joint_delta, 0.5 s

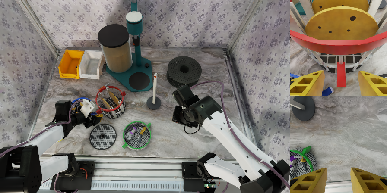R joints 32 66 60 -69 2 46, 194 -190 161, 24 10 -97, -23 -96 -16, 30. L joints 2 70 18 3 40 37, 267 215 60, 54 -61 -58, -75 -66 0, 44. Camera -84 -49 877, 48 2 -88, 1 -100 -2

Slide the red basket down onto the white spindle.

R490491517477470485501 L500501500504499499501
